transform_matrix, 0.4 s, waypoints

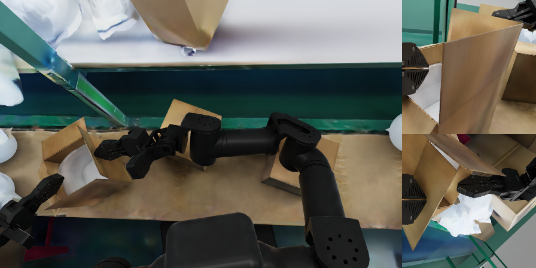R 361 299 259, 7 92 -38, 72 22 66, 1. L 311 462 208, 69 -58 -43, -45 12 -88, 2. Camera 150 -30 1043, 26 2 -96, -16 -99 -6
right matrix: -0.694 0.716 0.074 0.361 0.321 0.215 0.922 0.299 0.644 0.664 -0.379 0.259; gripper: 0.001
left matrix: -0.562 -0.450 0.694 0.311 -0.808 0.120 -0.577 0.462 0.177 -0.885 -0.431 0.208; gripper: 0.002

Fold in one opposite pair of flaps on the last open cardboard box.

right matrix: -0.696 0.715 0.065 0.341 0.311 0.219 0.925 0.347 0.647 0.664 -0.375 0.239; gripper: 0.002
left matrix: -0.561 -0.457 0.690 0.311 -0.808 0.121 -0.576 0.461 0.180 -0.881 -0.437 0.209; gripper: 0.003
